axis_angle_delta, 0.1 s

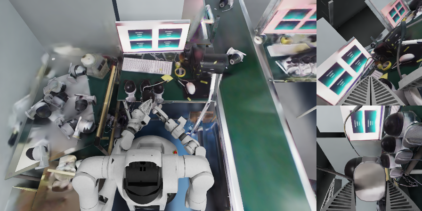R 426 -57 158, 75 67 1, 1 1 -100, 66. L 453 -14 247, 89 -44 -16, -42 -61 -67, 0. Camera -115 -39 1292, 45 -2 -89, -1 -100 2

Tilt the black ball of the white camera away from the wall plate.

right position: 2.3 -3.4 -0.7; rotation: 0.00 0.00 -1.00 8.6; gripper: 2.6
left position: -3.8 1.3 1.0; rotation: 0.01 0.41 -0.91 0.1
